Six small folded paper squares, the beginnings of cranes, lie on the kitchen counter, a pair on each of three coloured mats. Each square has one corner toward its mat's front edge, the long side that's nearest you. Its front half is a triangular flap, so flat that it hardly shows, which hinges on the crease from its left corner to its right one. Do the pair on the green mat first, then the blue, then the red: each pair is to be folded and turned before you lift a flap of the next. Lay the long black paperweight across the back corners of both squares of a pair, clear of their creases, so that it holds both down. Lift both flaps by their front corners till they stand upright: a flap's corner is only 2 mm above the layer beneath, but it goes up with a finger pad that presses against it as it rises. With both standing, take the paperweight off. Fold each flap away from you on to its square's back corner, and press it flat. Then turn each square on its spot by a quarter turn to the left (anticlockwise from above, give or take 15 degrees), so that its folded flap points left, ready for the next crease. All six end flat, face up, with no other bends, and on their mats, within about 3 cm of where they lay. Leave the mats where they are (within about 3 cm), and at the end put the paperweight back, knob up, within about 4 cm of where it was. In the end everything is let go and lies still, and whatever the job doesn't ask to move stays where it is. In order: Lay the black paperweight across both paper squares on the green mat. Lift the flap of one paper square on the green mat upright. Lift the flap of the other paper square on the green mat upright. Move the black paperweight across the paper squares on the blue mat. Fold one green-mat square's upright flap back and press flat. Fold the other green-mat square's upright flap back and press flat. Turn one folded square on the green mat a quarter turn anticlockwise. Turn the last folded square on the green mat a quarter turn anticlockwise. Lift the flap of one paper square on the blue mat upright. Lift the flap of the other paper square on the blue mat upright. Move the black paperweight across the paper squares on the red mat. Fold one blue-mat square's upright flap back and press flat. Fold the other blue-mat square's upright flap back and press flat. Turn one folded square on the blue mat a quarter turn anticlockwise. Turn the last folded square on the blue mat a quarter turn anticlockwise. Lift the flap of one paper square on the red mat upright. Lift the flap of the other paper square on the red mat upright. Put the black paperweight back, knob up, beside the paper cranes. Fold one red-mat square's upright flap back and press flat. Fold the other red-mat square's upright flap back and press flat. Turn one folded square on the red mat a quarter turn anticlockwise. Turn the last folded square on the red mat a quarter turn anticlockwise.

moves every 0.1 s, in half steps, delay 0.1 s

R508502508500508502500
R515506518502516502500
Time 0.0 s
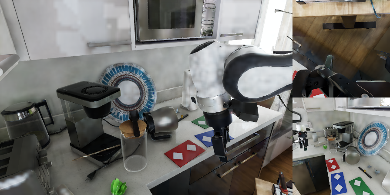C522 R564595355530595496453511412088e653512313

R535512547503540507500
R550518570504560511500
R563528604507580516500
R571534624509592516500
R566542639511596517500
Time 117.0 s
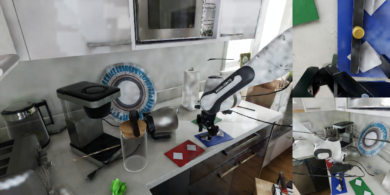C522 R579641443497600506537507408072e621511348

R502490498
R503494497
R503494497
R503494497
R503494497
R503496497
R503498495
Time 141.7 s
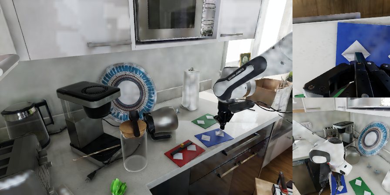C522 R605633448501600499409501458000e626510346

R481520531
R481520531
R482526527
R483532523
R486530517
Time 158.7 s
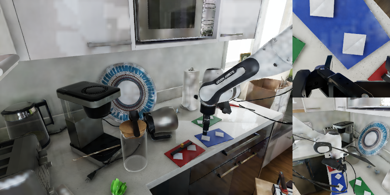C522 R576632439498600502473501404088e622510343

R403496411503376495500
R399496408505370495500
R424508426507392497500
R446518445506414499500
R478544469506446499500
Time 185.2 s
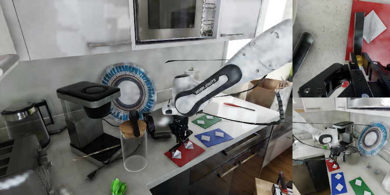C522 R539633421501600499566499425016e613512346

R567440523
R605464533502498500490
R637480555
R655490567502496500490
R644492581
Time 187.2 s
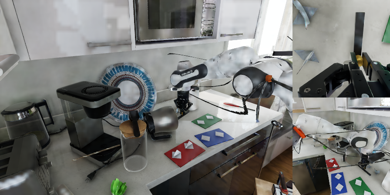C522 R558634493503600499571497429016e600540385

R493520521503502507490
R491506521505502507490
R491498521505502507490
R491498521505502507490
R492498519505502507490
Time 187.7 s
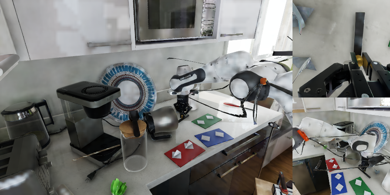C522 R558640494504600497571496430016e599544387

R492498519505502507490
R492496519505504507490
R492496519505504507490
R492496519505504507490
R494496517505502507490
R497496512
R499498506
hold
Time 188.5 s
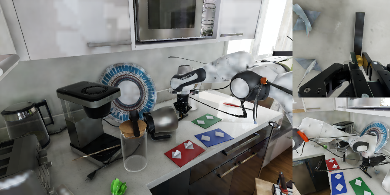C522 R557639496500600500570500429016e600544388

hold
hold
hold
hold
hold
R500500498500500498524
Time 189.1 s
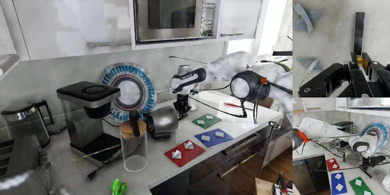C522 R557639496500600500570500429016e601544388

R500500498500500498524
R500478498500500498524
R500458498500500498515
R504444491498502498505
R508436481497506497500
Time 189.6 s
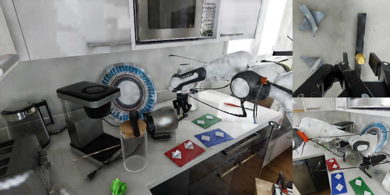C522 R556636498499600501570502429041e601543387

R521452441497524497500
R531470406495542497500
R543488350495570497500
R549498306495590497500
R547500277497604497500
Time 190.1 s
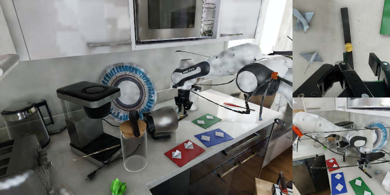C522 R558629490499600501554501416040e603535380

R544498262498610500500
R538498263498612500500
R532498271500614498500
R520500285500614498500
R509502299500614498500
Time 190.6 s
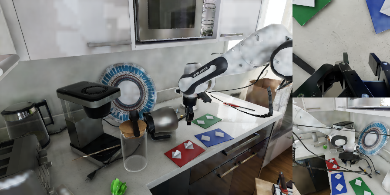C522 R559629456499600499489499401040e610517358

R499504320500608498500
R489504336502604498500
R491508371503584497500
R495512401503566497500
R507516438503542497500
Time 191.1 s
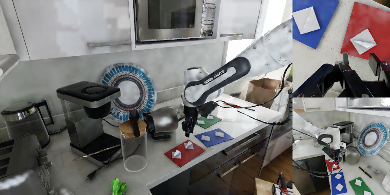C522 R553629428499600499433498426040e618511344

R516522463503524497500
R523518478503514497500
R522514482501508496500
R522510484501506496500
R519508486
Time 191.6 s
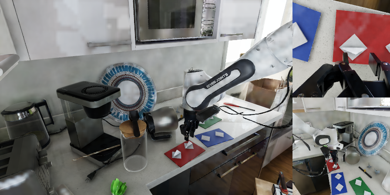C522 R552630424498600499424498435040e619510341

R519508486
R519508486
R519506486
R515502489
R508498493
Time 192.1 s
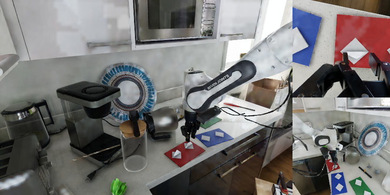C522 R554632423500600499423500436040e620510341

R503498497
R500498500
hold
hold
hold
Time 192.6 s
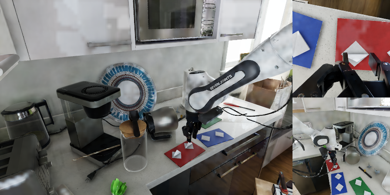C522 R555631422500600500423500436040e621510340

hold
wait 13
R497502503500500500460
R495504505500500500460
R492508507500500500464
R492510507500500500474
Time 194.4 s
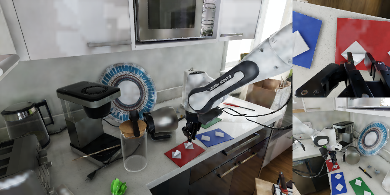C522 R555632422500600500423500436021e620510340

R490512510500500500484
R486514515500500500494
R482514518
R479514522
R479516522
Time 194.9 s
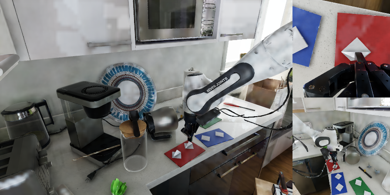C522 R553634424500600501423501436000e618510343

R479518522
R482526518
R482528515
R485522511
R489520504
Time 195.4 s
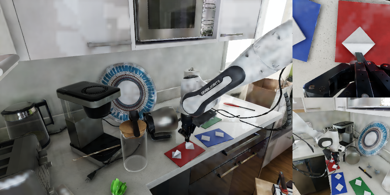C522 R551638428501600501423502436000e614512346

R492516500
R495516497
R498512491
R503510486
R503508484
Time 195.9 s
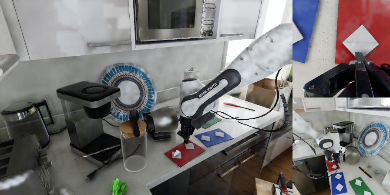C522 R550641429502600501423502436000e612513348

R503504484
R503504484
R503502484
R503502484
R503502484
R503502484
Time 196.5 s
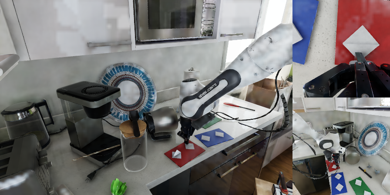C522 R550641428501600501423502436000e612513348

R505502487
R505502487
R504502491
R503502495
hold
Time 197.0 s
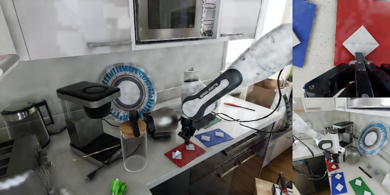C522 R551641427500600500423500436000e613513347

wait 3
R500492500
R500484502
R500468502
R500452502
R495436495
R492424490
R471432463500504500500
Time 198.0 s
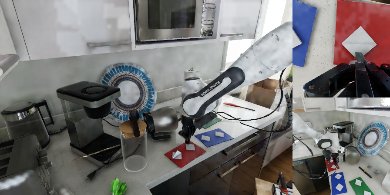C522 R551638426500600500423499436000e614512346

R454444439500508498500
R436460408500512498500
R427474386501516496500
R440482399503514497500
R455486423503514497500
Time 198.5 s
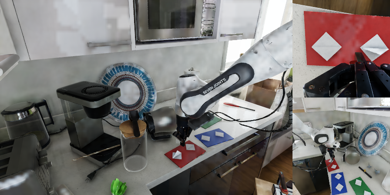C522 R540632411499600499422498438000e617510340

R481488463503510497500
R497490493505510497500
R504488509504508499500
R503486513504506499500
R501484515504506499500
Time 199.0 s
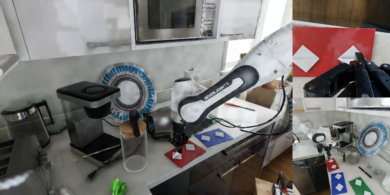C522 R536633402500600498420499440000e617510338

R501484515504506499500
R501484515504506499500
R501484515504504499500
R501488513
R500492508
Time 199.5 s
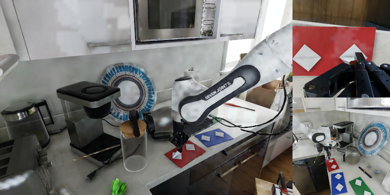C522 R536632403500600499419499442000e618510337

R499496504
hold
hold
hold
hold
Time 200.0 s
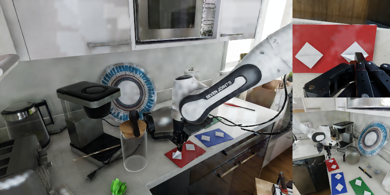C522 R537631404500600500419500442000e618510337

hold
R495510505
R490516510500502500500
R486520517
R481524522
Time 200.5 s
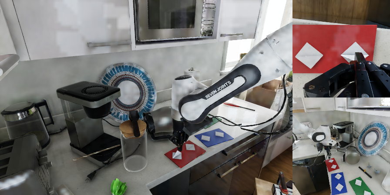C522 R537631404500600500418500442000e618510338

R478524528
R477524530
R475524531
R474526533
R475530531
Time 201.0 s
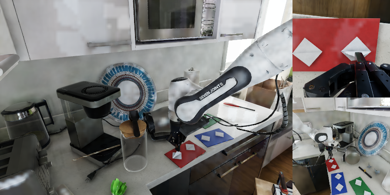C522 R534634407501600499418501443000e614511341

R478536528
R484536519
R487534513
R490528510
R492524508
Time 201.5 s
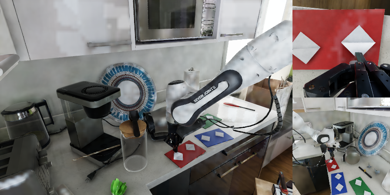C522 R533638410502600499418501443000e610512344

R495520503
R498518498
R501516494
R501512494
R501512496
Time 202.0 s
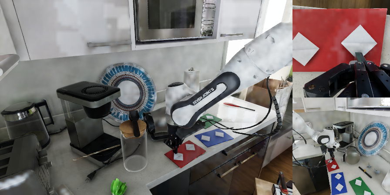C522 R533640410502600499418501443000e609513345

R499510496
R499510496
R499510496
R501508496
R501504496
R501502494
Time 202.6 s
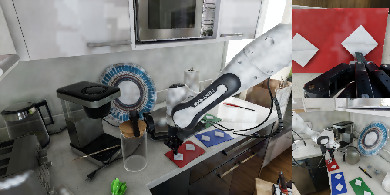C522 R532641410501600500418501443000e609513345

R501502494
R501502494
R501502494
R501502494
R501502494
